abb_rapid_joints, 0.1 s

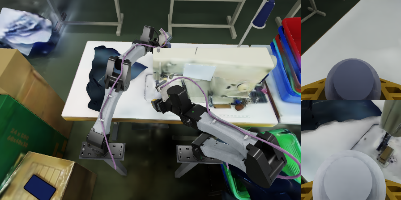R joints 43 52 25 -7 3 3, 227 -33 136, 65 52 -56, 62 -78 0, 50. L joints -20 150 131 -18 35 22, 599 -82 99, 43 -76 -49, -86 -50 2, 42. Camera -195 -9 838, 50 2 -86, 4 -100 0
T_ROB_R: MoveAbsJ [42.8,51.9,24.7,-6.8,3.4,2.6], vmax, fine, tool0;
T_ROB_R: g_MoveTo 50.1;
T_ROB_L: MoveAbsJ [-19.6,150.3,131.0,-17.6,34.6,21.9], vmax, fine, tool0;
T_ROB_L: g_MoveTo 42.2;

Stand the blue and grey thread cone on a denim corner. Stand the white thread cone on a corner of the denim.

T_ROB_R: MoveAbsJ [42.8,51.7,24.4,-8.9,3.3,2.6], vmax, fine, tool0;
T_ROB_R: g_MoveTo 45.5;
T_ROB_L: MoveAbsJ [-19.6,147.2,130.5,-20.6,35.0,22.3], vmax, fine, tool0;
T_ROB_L: g_MoveTo 36.7;
